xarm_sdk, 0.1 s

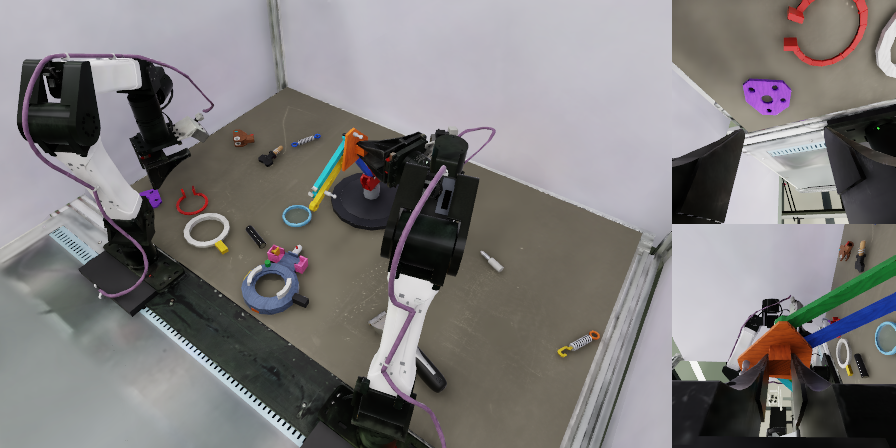R 379 -12 228, 25 97 0, 1 0 -100, 21. L 151 433 95, 0 1 -100, -34 -94 -1, 84. Camera -230 -399 776, 54 42 -73, 60 -80 -1
right.set_servo_cartesian([379.4, -12.2, 227.9, -90.0, -0.5, -14.3])
right.set_gripper_position(208)
left.set_servo_cartesian([150.9, 433.1, 95.4, -179.6, 0.0, -19.9])
left.set_gripper_position(820)

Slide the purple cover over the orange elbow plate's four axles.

right.set_servo_cartesian([379.4, -12.4, 227.9, -90.0, -0.5, -14.3])
right.set_gripper_position(6)
left.set_servo_cartesian([144.3, 450.8, 74.5, -181.2, 3.2, -22.7])
left.set_gripper_position(823)
